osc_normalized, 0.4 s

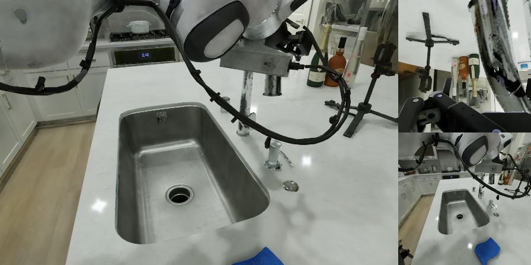R 852 -334 337, 83 -2 -56, 2 100 0, 89. Camera 249 -515 474, 70 50 -51, 57 -82 -2

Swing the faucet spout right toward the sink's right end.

[0.000, -0.002, 0.001, 0.000, 0.000, 0.000, -1.00]
